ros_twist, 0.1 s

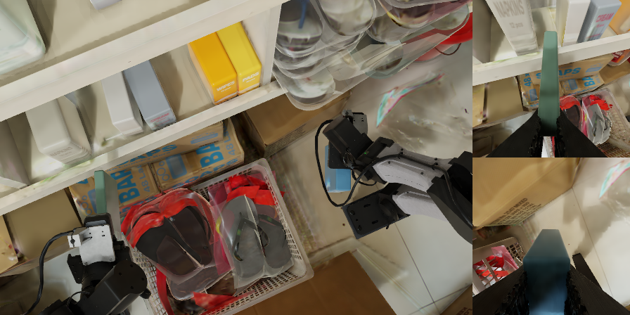R 159 -331 286, 26 -3 -96, -42 -91 -9, 30. L 175 192 591, 73 -20 -65, -28 -96 -1, 12. Camera 56 -10 1558, 15 -6 -99, -40 -92 0

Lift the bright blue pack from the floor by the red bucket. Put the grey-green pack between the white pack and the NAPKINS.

right_twist: {linear: {x: -0.027, y: 0.159, z: 0.128}, angular: {x: -0.02, y: 0.01, z: 0.54}}
right_gripper: {position: 0.000}
left_twist: {linear: {x: 0.018, y: -0.145, z: 0.110}, angular: {x: 0.05, y: 0.02, z: 0.18}}
left_gripper: {position: 0.000}
